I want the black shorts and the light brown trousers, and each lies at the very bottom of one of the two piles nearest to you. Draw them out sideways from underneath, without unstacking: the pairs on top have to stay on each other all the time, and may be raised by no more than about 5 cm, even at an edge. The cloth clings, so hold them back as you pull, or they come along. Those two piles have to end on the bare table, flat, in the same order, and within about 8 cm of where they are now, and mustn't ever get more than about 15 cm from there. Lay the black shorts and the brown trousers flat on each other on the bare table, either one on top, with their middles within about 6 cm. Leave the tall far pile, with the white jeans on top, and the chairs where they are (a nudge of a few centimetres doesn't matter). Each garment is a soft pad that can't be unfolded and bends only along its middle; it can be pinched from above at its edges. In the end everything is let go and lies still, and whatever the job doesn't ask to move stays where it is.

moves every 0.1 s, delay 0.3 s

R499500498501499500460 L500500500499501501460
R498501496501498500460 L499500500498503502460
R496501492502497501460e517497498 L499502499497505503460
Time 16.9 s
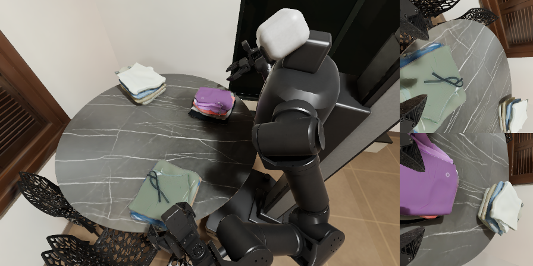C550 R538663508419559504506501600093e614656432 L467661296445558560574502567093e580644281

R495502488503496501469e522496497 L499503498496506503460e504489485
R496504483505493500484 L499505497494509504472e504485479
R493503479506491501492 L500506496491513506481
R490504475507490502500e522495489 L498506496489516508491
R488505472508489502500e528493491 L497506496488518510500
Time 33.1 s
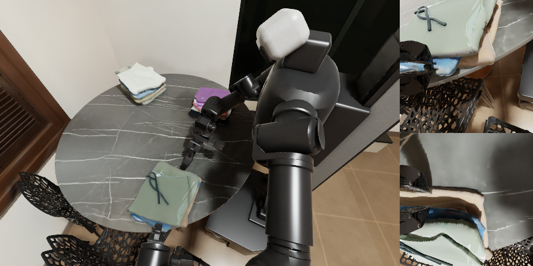C550 R479706361461578452473440425023e568644447 L454706293486578560475556421010e528609249

R502506499e496496503
R502507500e496496503 L501501499
R502507502 L501501499
R501507502 L501501499
R501507502 L501501499
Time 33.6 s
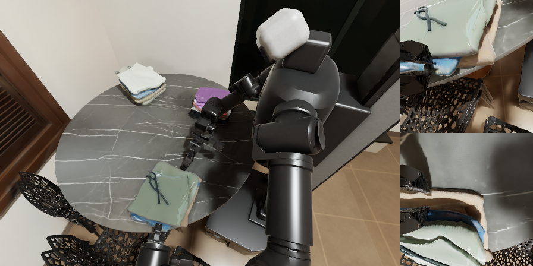C550 R479708361460578452473440425023e567644448 L454706293486578560475556421010e528609249

R502506502 L501501499
R500500500500500500500 L501501499
L501501499
L501501499
L501501499
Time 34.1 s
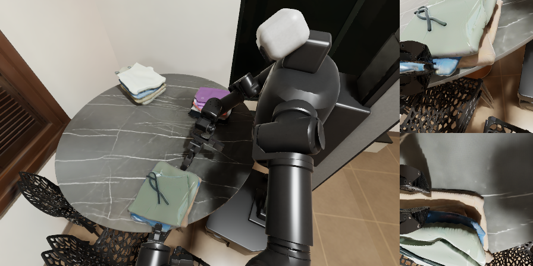C550 R479709361460578451473439425024e567643448 L454706293486578560475556421010e528609249

L501501499
L501501499
R500501500500500500476 L501501499
R500501500500500500476
R501502501500500500483 L501501499
R501503501500500500485 L501501500
R501503501500500500485
R501502501501500500485
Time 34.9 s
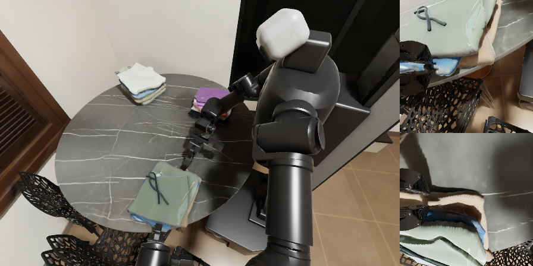C550 R479708360460577451473439425016e567643448 L454706292486578560475556421010e528609249

R501502501
R502501502
R502501502
R502501502
R502502502500500499487
R502502502500500499487
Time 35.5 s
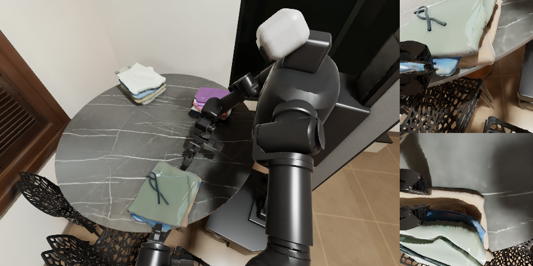C550 R479708360460577451474439425014e567643448 L454706292486578560475556421010e528609249

R502503502500500499488
R502503502
R502503502
R502503502
R502503502
R502503502
R502502502508500497490 L501496500496500501491
R502501502516500494490 L501491500492500502491
R502501504520500493490 L501486500491500503491
R502501505521500492490 L500483501490500504491
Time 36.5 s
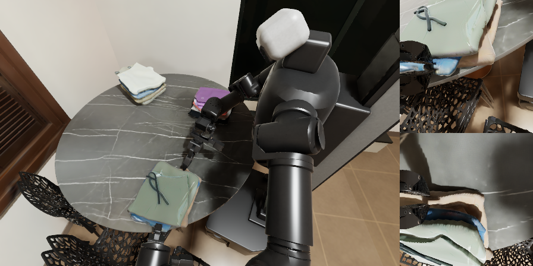C550 R479707360460578452473440425012e566643447 L454706292485579559475555420010e529609249

R504501509516499494490 L499486503493500503491
R505502513511499496490 L498490504497501502491
R507504520506500498490e497493512 L497493504
R507503523503500499490e501493519 L494494503
R509504531504500499490 L493495502
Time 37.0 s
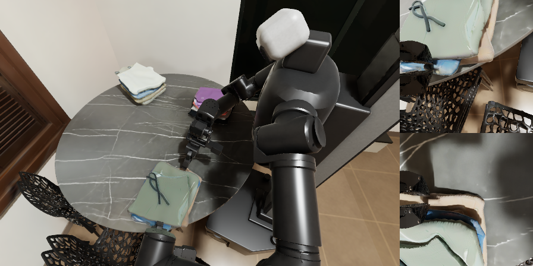C550 R479706361469592476468467411011e557640440 L456701292483587546473541413010e534609247

R510504534504501499490 L493496502
R511503538504501499490 L492496502
R512503542504501498491 L491496502
R513503545504501498491 L489496502
R514503546504501499491 L488496503501499503491
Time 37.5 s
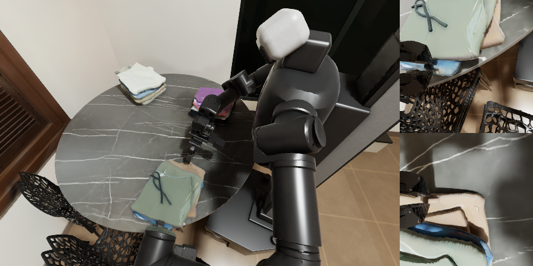C550 R483706371470593480469470410010e559638448 L457701292484588546472540413010e533609247

R514502547505501499491 L488498503501499503491
R514502547505501498491 L488500503501499503491
R513502546504501498491 L489502503
R512501548504502499491 L488502503
R512501548503502500491 L488502503
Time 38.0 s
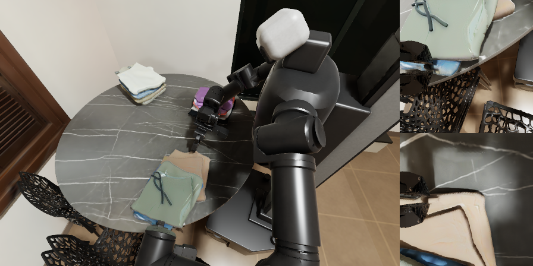C550 R491707391473595484469476408009e568635461 L457703292484588545473540413010e533609248

R512501548 L489502503
R513501548 L490502503
R513501548 L490502502
R512501544 L490502501
R511501541 L490502500
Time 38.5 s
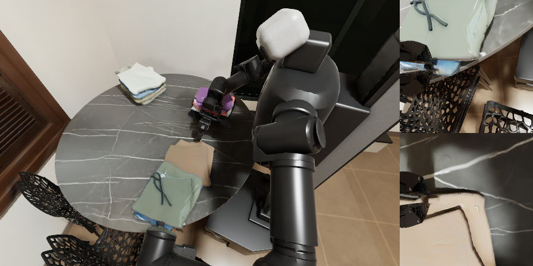C550 R497707409473595486468478408010e576631471 L456707293483587546473540413010e532610248

R509502534 L491501500
R507503530e514495507 L491501499
R505503522e509499503 L491499500
R503503517 L491499500
R502503512 L492498500
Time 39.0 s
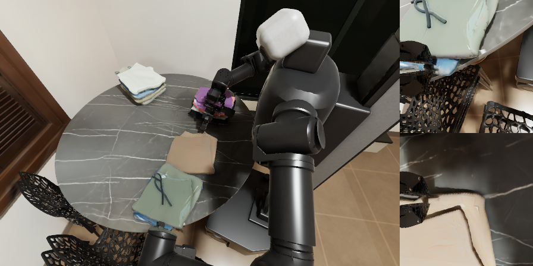C550 R502707425473595486468478408010e585625479 L455710293483587546473541413010e531611249

R502503510 L492498500
R501503509 L492498500e497497500
R501503509 L492498500e497497500
R501502509 L492498500
R501502509 L492498500
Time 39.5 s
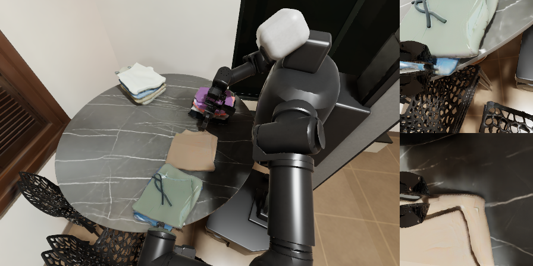C550 R503707428473595486468478408010e587625480 L455710293484587546473541413010e530611249

R501503509 L492498500
R501502508 L492498500
R501502508 L492498500
R502501510 L492496500500499502514
R502500512 L492495500500499502510
R503500515 L492491500501499502508
R503499516 L493486502
R503499516 L494476503
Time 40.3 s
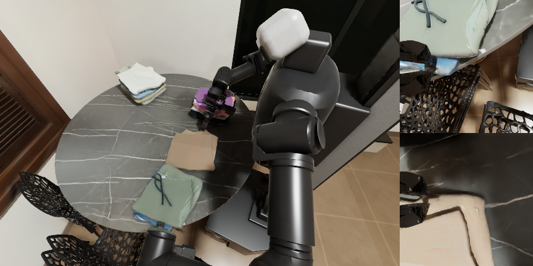C550 R503707429473595486468478408010e588624480 L455710293483587545473540413014e530610249

R502499513 L495468504
R500500509501501500514 L499466519501501501512
R499500506501501500514 L506468534502501501512
R498496503501500500511 L513474553503502500509
R497492499501500500505 L516479562503501500500
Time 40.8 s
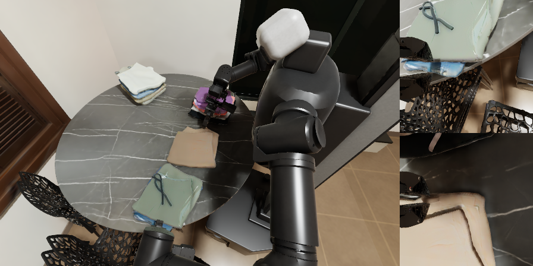C550 R505707433473596487468479408010e589622482 L455701294483588544473539412020e532609248

R496482496 L518482570503502501500
R495474494 L519485571503502501500e492500503
R498464502498500502505 L521488572503502500500e485496503
R503460513497500503505 L523491570502503499500
R510461532497501504500 L524493571502503499500
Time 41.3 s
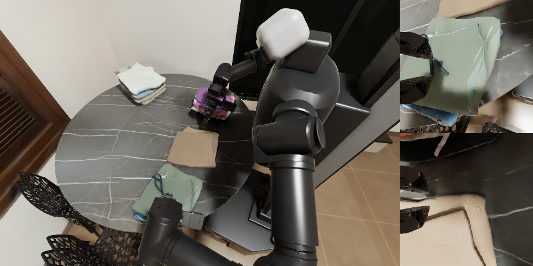C550 R505704434475596489467481408022e590621483 L464694318485588545473541413029e533612249

R516463541496501505500 L523494571502502500500
R521468552496502505500 L525495571502502499500
R522472553496502505500 L525494573503502499500
R524483557496502504500e539469505 L523492576504502499500
R524491559497502504500e534473501 L523491576504502499500
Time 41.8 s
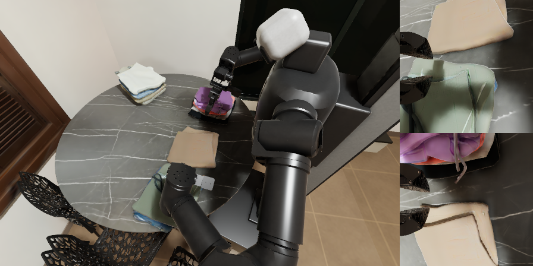C550 R511685448469593482467472410026e603607490 L477693353488588545472541413029e523617256

R525497560496503504500 L522491575504502499500
R526499559496502504500 L522492574504501499500
R528500560496502503500 L521494573503501499500
R527500559496502503500 L522494572503501499500
R526500559496503503500 L522495571503501499500
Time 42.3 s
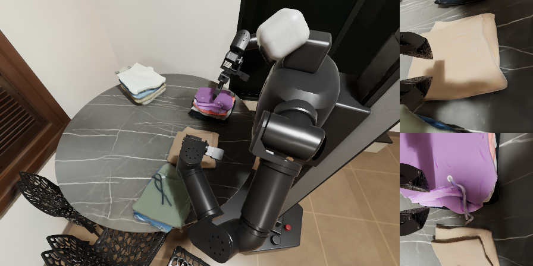C550 R524680477461589475468462413026e619593492 L489693387491588547471543414029e520639279

R526500558496503504500 L523496571503501498500
R526506556496502504500 L522500569502501498500
R526513554497502503500 L521503567
R520519544497502502500 L519505559502501499500
R516521537496502502500 L517504552
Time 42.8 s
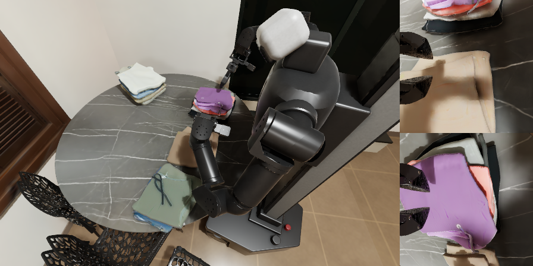C550 R535680503455584470469454417026e623587491 L500694417493587549470545416029e521651305

R511519527497501502500 L510503541e489492531
R508515522498501502500 L508501534501500499500e485490525
R504509513 L502500521
R502506508 L501499515
R498502503 L497497509
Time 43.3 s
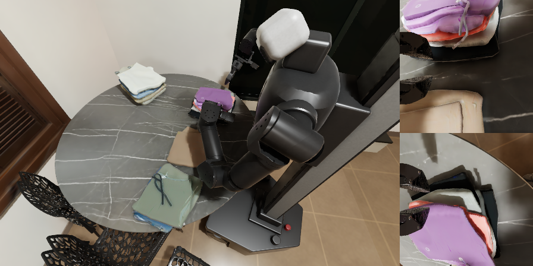C550 R546690524451581467469448420026e619595492 L510698443495587549470546417029e522651326

R497500500 L495495505e491495501
R497499498 L494495503e491496499
R498499498 L495495502
R498499498 L496495503
R498499498 L495495503
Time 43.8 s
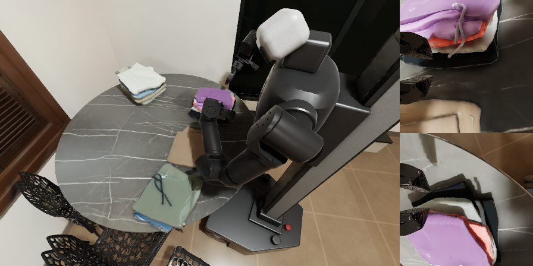C550 R547691527451580467469448420026e616597492 L511699446496587549469546416029e520650330

R498500498 L496495503
R498500499 L497497501
L498499501
hold
hold
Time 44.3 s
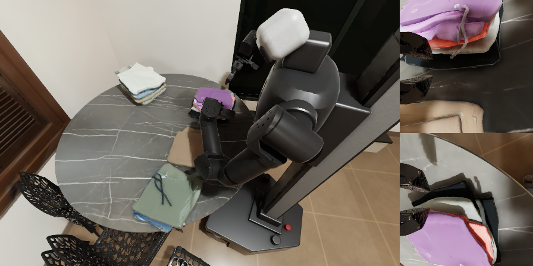C550 R546691527450580467469448420026e616597492 L510698447495587550469546417029e519649330

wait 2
R495504499500499500500 L500505503
R489507498500498500500 L501509507
R482512495499497500500 L502515510
R480514495500496500500 L503518512e492493509
R482515494 L502519510e489492509
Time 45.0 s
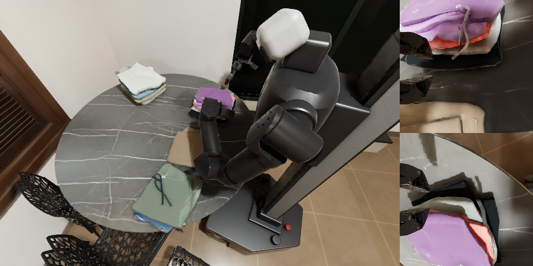C550 R544693526451580466470448420026e614599492 L509700448495586550470547417029e518649331

R485513494 L500519508
R490512496500499500500 L501516506
R492510496 L501512506
R496505498 L501507503e495496504
L501503501e494496501
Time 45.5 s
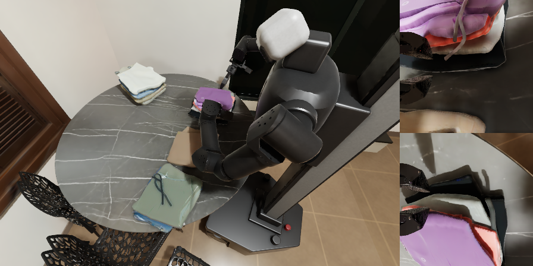C550 R537699523452580464474448419026e607605491 L510707453495586550470547417029e517647335

hold
hold
L501501499
L501501499
hold
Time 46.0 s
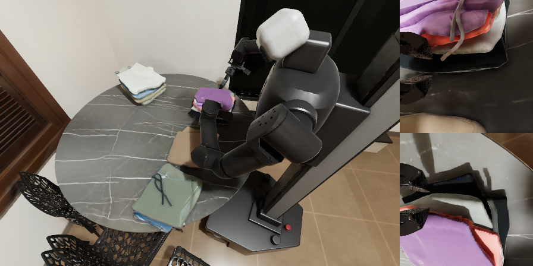C550 R536701522453580463474447419026e605606491 L510709454495586550470547417029e515645337

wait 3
R499502500 L500501500
R498503499 L500502501
R498504498 L500502501
R499503498 L500502501e492495501
R499503498 Le491494501
R498504498 L498502500
R497504497 L500502501
R498504497 L500502501
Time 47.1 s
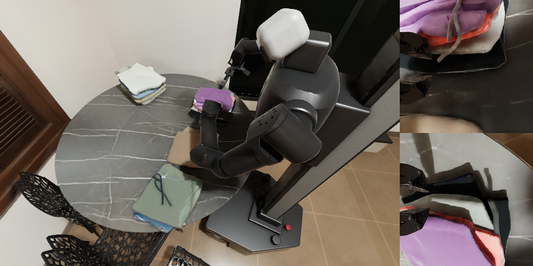C550 R535702522452580464474448419026e605607491 L510710455496586550470547417029e514645337

R499504497
R498504497 Le492495500
R500500500 L500500500
L500500500500500500500
hold
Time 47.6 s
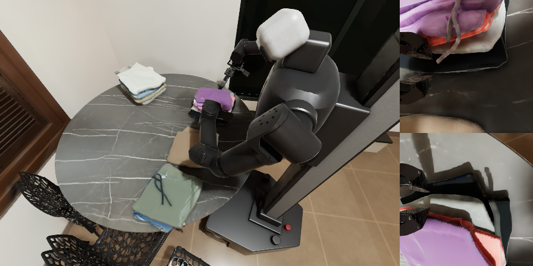C550 R534703522452580464474448419027e604607490 L510710455496586550470547417029e513644337

hold
hold
hold
hold
hold
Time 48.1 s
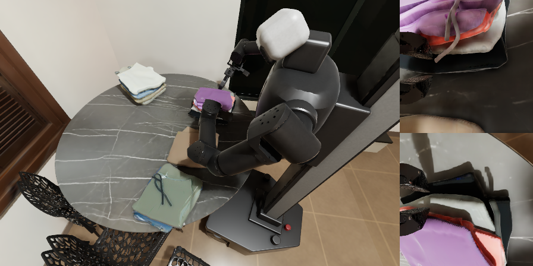C550 R534703522452580463474448419027e604607490 L510710455496586550470547417029e511643337

hold
hold
hold
hold
hold
hold
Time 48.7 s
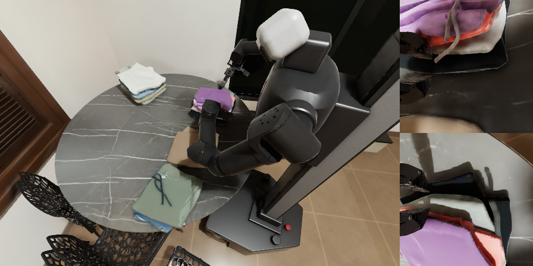C550 R534703522452580463474448419027e604607490 L510710455496586550471547417029e511643337

R500501500500500500473 L500499500500500500471
R499501500500500500473 L500498500500500500471
R500502502501501500481 L499500498499500500479
R501502501501500500482 L500501497500500500491
R501501502501500500482 L500500496500500500491
R501501502 L500500496499500500491
R502500502 L500502496
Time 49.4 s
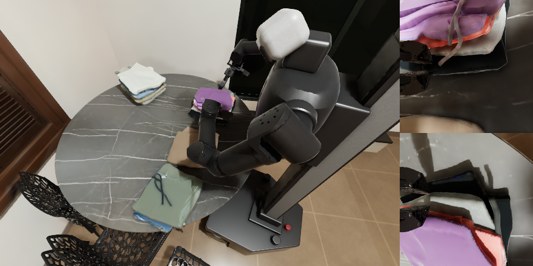C550 R534703521452579463474447419019e604607490 L510709455496586551470547417010e511642337

R502500502 L500502496e493496498
R502500502 L500502496e493496498
R502500502 L500502496
R502500502 L500503496
R501500502 L500503496
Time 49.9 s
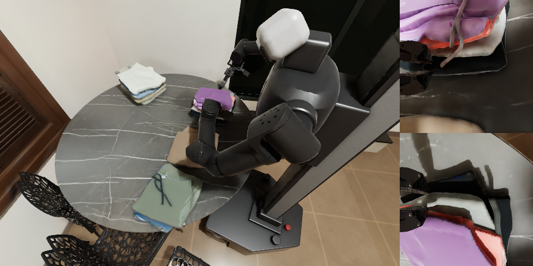C550 R534703522452579463474447419019e604607490 L510708455496586551471548417010e510642337

R501500502 L500504496
R501500502 L500504496
R501500502 L500504496
L500504496
L500504496
L500504496
L500504496
R502499502 L500504496
R502497502 L500504496
R503496503 L500504496
R502495502 L500504496
R502497501501500500490 L500504497
R501499501501500500491 L499504497
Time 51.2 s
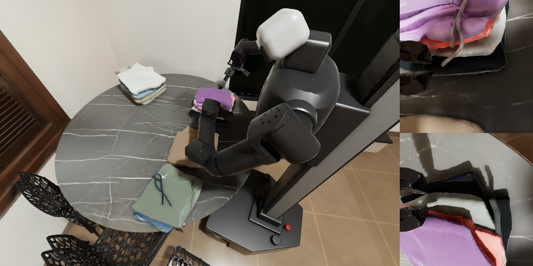C550 R534702522452580463474447419014e604607491 L510708455496586551471548417010e509641336

R500500500500500500491 L499504496
L500503496
L500503497
L499503497
R500495500 L499503496495500502491
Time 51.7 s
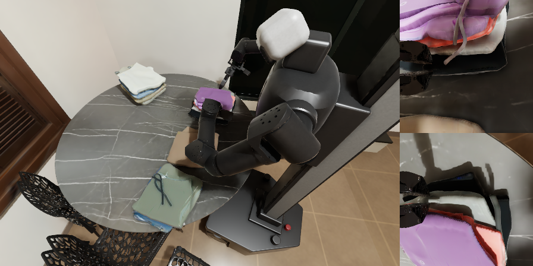C550 R535701522452580464474448419010e605606491 L510708455496586551471548417010e509641337

R500491500 L500502496490501504491
R500487501 L499502496487501505491
R498484501 L498501496487501505491
R497487503 L497500493491501504491
R497490504 L496499490494501503491e492492503
R498494506 L494498485496500501491e488494493
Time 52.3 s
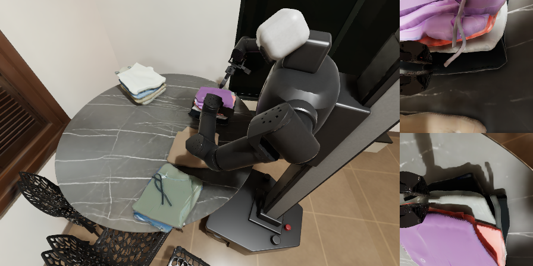C550 R536699522453580464474448419010e606605491 L510707454492591540468536412010e509639342

R499496506 L491495482
R499498507 L490490479
R498498506 L489484480
R498498505 L489479480
R498497503 L488478480
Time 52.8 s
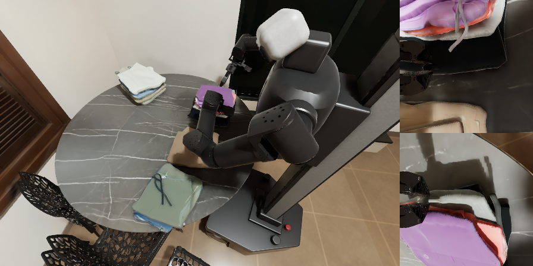C550 R537696525453580464474448419010e606604492 L509705449491594534466529410010e506636342

R497498501 L489482484
R496498500 L490487487
R496498499 L492493491
R496497499 L494496494e492495492
R496497499 L495498497e494495495
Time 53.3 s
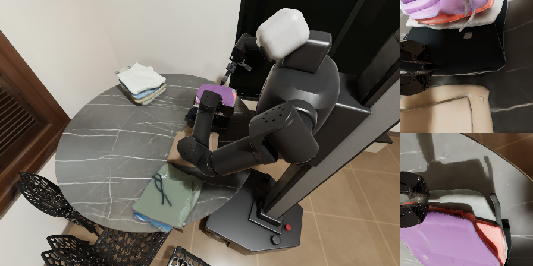C550 R537696527453580464473448419010e604604491 L506697440491594534466529410010e501636334

R497498499 L496498498
R498499499 L497499499
R498499499 L497499499
R499499499 L497499499
L497499499
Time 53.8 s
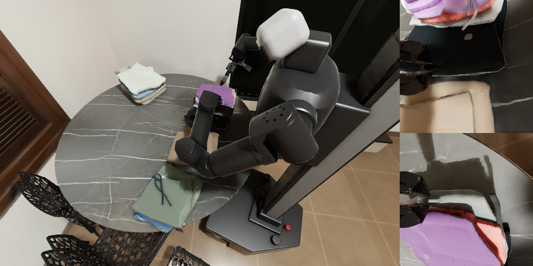C550 R537696527452580464474448419010e604604491 L505696438491594533467529410010e499634331

L497499500
L497499500
L498499500
L498499500
L498499500
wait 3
L498498498
L498497496
R500501500 L496494490501500500491
L494493485
R500502499 L492493478
R500502498 L492492474
R500505497 L491492468500499499491
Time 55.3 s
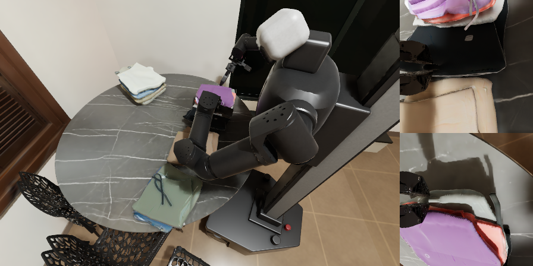C550 R536696527452580463474447419010e604604491 L503694436490593534466529411010e498634328

R500507498 L490492463
R500510496 L489495458
R498512495 L488498457
R498514494 L488503456
R498515494 L488505456
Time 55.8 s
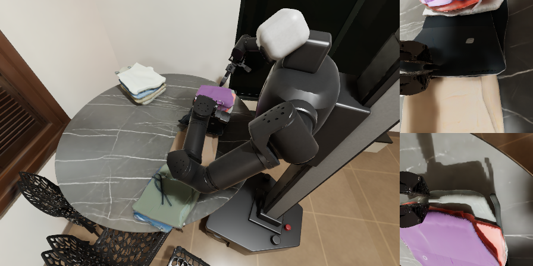C550 R536698526452580464474448419010e604605491 L496688419489593535467529410010e495631311

R499514495 L488508455
R499513496 L488511454e511492456
R499512497 L487515454e513491458
R500512497 L487516455
R501509497 L487516454
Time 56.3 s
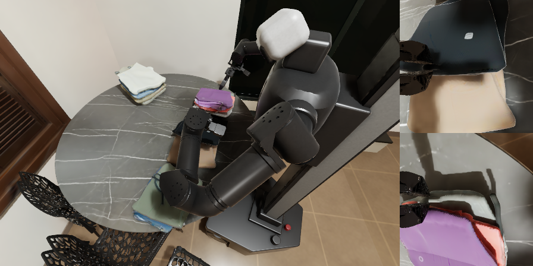C550 R535704524452580464474448419010e603608490 L489689401489593535466530411010e495625293

R500506496 L487515453
R500504496 L489514457
R499504495 L491512461
R499503495 L494510469
R499503495 L495510474
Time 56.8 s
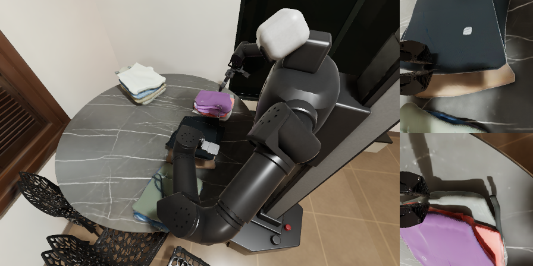C550 R535707525452580465474448418010e601610490 L482695379489593535466530411010e499618275

R499503495 L498507483
R499502494 L500506488
R499501496 L502504494
R499501497 L503504497
R499501498 L504504499
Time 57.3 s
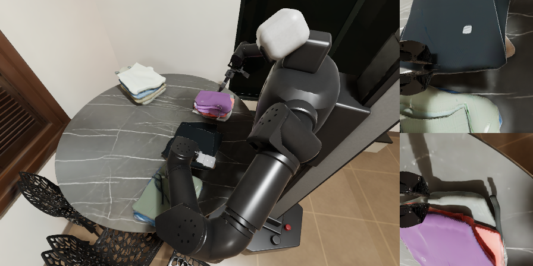C550 R535707524452580465474448418010e601610490 L477697367489593535466529410010e502611267

R499500498 L504504499
L504504499
L504504499
L504503500
L503502500
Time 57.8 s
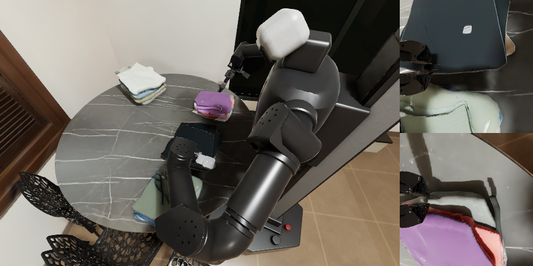C550 R535708524452580464474448419010e601610489 L477698366489593534467529410010e503610266

L503501501
L503500501
L503500501
L502500501
L502500501
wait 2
R500500500500500500514 L501500501501500499514
R500500500500500500513 L501500501501500499513
R501500501500500500511 L500500500500499500511
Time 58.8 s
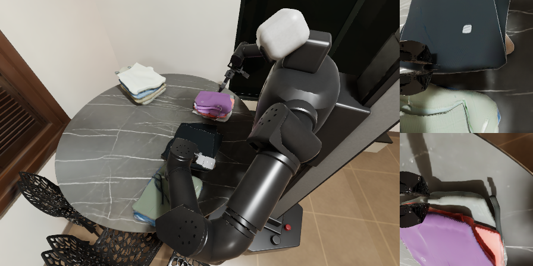C550 R535708523452580464474448419010e601610489 L477698366489593534467529410010e503611266

R502501502501500500505 L497500498500499501505
R502501502
R501500501 L498500498
R501500502
hold
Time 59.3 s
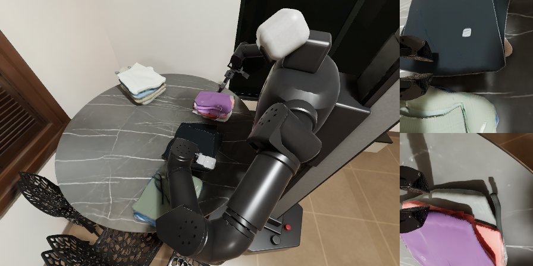C550 R535708523452580464475448419022e601610489 L478698366490593535467530411022e503611266

R502497502 L499497499
R503494503 L500493498
R507486506 L501484495
R509480507 L501476493
R512476510 L500467492
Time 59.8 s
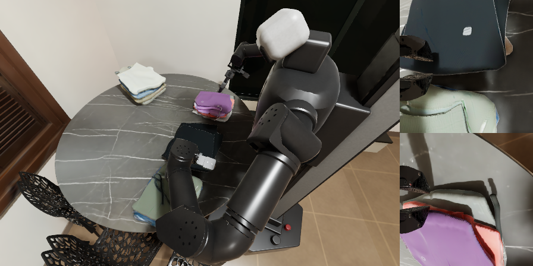C550 R535707523452580464475448419022e602609490 L478698365490593535467530410022e503609265

R512474510 L498461491
R513472510 L498456490
R513472510 L498454488
R511478508 L498461491
R508484506 L496470493
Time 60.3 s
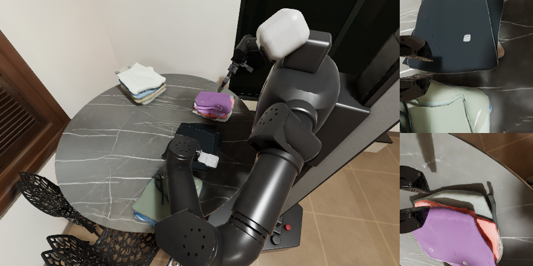C550 R541696528452580464474448419022e607604491 L481685361491593535468530410022e505601260

R504492503 L497483497
R501498501 L496492500
L498496502
L498496502
L498496502
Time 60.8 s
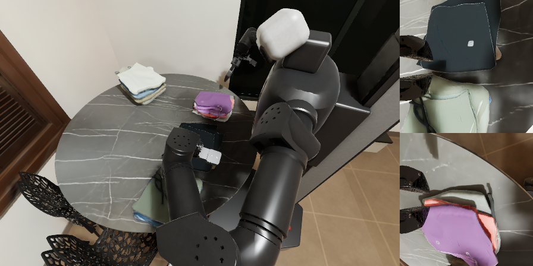C550 R545688531452580464475448418022e611599492 L481672356490593535468530410022e508592256

L498496502
L499498501
hold
hold
hold
hold
